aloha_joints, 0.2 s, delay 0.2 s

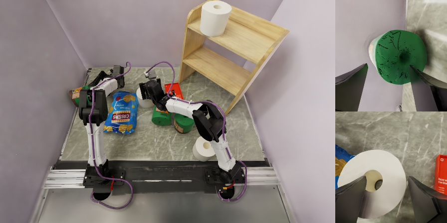R joints 45 129 96 8 23 10, 480 94 115, 86 33 -39, 35 -94 -1, 68. L joints -4 135 103 -26 -65 30, 503 431 101, 30 88 -36, -3 -37 -93, 70. Camera -121 11 857, 52 -3 -86, -2 -100 2
[-0.078, 2.355, 1.804, -0.455, -1.130, 0.526, 0.81, 0.784, 2.246, 1.673, 0.144, 0.395, 0.182, 0.80]

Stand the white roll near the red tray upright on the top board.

[-0.078, 2.355, 1.804, -0.455, -1.130, 0.526, 0.80, 0.762, 2.299, 1.677, 0.186, 0.366, 0.166, 0.32]
